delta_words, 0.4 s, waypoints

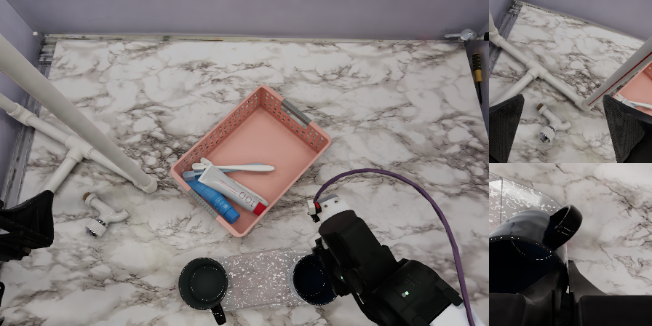R 168 674 35, -16 93 32, 90 1 43, 7. L -333 484 115, -4 20 98, 96 -27 9, 86. Camera 756, 0 94 34, 100 0 0

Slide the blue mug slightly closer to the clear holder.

R left 2 down 2 away 2 cw 1 close 7 L right 0 tipaway 0
